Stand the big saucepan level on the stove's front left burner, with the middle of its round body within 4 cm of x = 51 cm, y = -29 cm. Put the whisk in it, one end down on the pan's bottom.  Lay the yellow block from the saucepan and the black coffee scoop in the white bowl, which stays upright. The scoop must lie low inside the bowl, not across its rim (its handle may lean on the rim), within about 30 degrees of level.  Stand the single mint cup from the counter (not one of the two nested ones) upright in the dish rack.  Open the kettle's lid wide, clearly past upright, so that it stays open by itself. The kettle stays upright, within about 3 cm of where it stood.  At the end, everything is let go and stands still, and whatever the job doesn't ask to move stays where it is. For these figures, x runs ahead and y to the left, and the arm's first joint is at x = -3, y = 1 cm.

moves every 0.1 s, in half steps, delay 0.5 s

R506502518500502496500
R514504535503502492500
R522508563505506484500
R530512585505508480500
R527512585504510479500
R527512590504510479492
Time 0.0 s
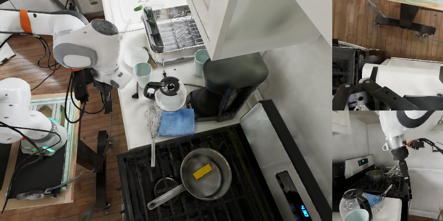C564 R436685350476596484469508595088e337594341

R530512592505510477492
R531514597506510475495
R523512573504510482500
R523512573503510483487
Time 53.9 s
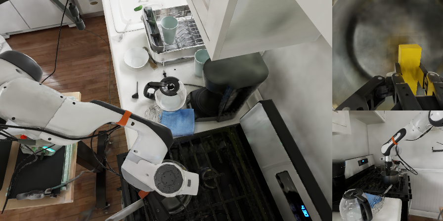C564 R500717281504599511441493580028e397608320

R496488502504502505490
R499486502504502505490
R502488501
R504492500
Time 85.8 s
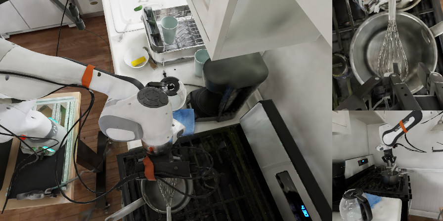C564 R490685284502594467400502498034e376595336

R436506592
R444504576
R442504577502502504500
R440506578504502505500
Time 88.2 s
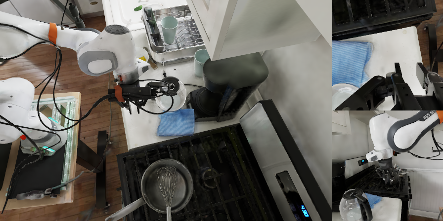C564 R464696349503595470400502495029e351592347

R453524584504504505500
R459520569504502505500
R466526573504502505500
R471532576504504505500
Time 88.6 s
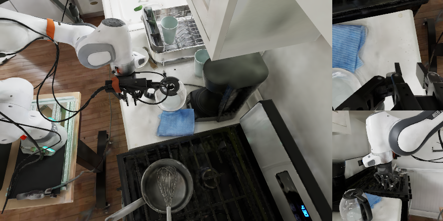C564 R460699360503596471400502495029e351592348

R474540587504504505500
R481534573507504504500
R492536577507502504500
R501538581507504504500
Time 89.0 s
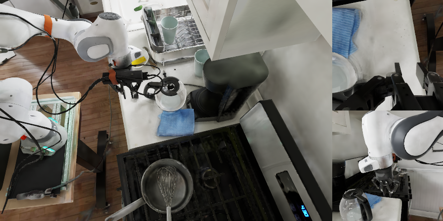C564 R456702370503596471400502495029e351593349

R506544593507504504500
R505536576505502503500
R511540573
R518540565
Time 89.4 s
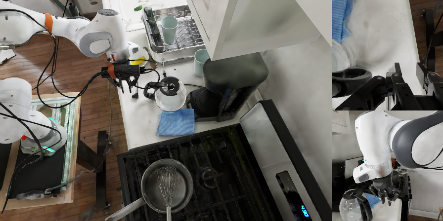C564 R453707380503596471400501495029e355593350

R522538563
R520538559
R515530547
R515524540
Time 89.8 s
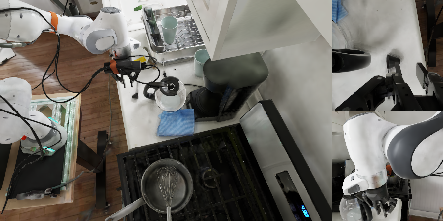C564 R454712390502596474400501495029e362593351

R515520533
R513516529
R510516525
R509514524
